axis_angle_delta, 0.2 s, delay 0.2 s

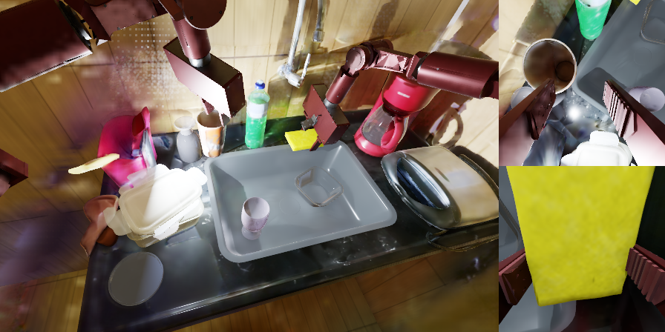R 773 -311 11, 17 7 -98, 97 17 18, 69. L 687 -11 182, 27 -16 -95, -74 -67 -9, 46. Base. Head -8 49. Camera 221 -4 529, 65 -14 -75, -13 -99 7

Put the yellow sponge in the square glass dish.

right position: 0.0 0.0 0.0; rotation: -0.93 -0.22 -0.29 0.1; gripper: 6.2
left position: 1.0 0.5 0.1; rotation: -0.50 -0.87 0.03 2.6; gripper: 4.0
base: 0.0 0.0 0.0
head: 0.1 0.0
